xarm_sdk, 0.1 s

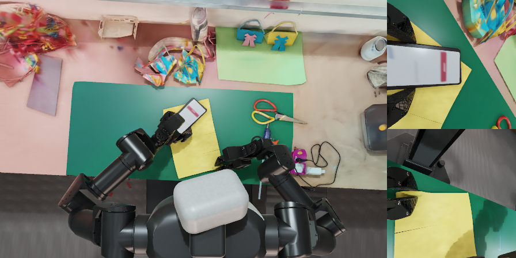R 151 -68 36, -31 58 -75, 95 24 -21, 9. L 344 75 5, 42 -42 -80, -70 -71 0, 82. Camera 218 31 1486, 6 0 -100, 0 -100 0
right.set_servo_cartesian([151.2, -67.5, 36.3, -164.3, -38.9, 94.1])
right.set_gripper_position(81)
left.set_servo_cartesian([344.0, 74.9, 4.7, -180.0, -36.6, -44.7])
left.set_gripper_position(750)

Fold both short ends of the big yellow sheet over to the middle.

right.set_servo_cartesian([168.8, -63.6, 64.1, -162.2, -38.6, 92.8])
right.set_gripper_position(0)
left.set_servo_cartesian([341.1, 76.1, 1.8, -180.3, -36.0, -44.6])
left.set_gripper_position(373)
